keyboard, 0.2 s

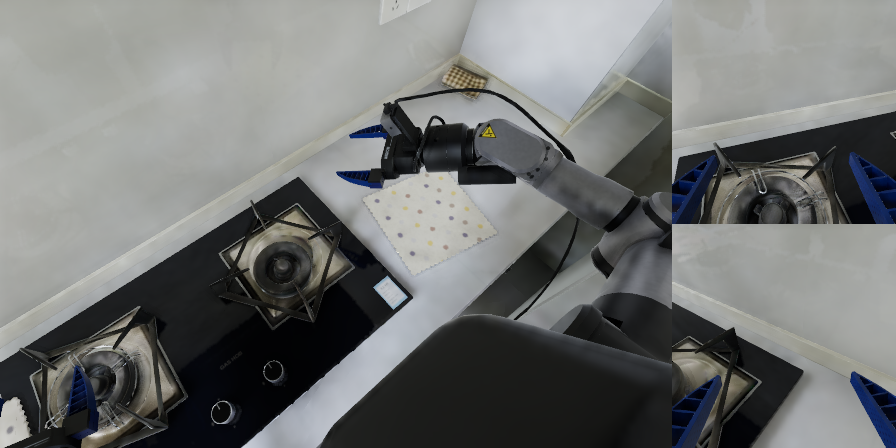R 30 577 501, -90 35 25, 27 0 96, 102. L -419 552 43, -36 27 89, 92 -5 39, 102. Camera 741, 0 87 50, 100 0 0

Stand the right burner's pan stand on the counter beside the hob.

R> a38 f51 s117 k1 q18 l6
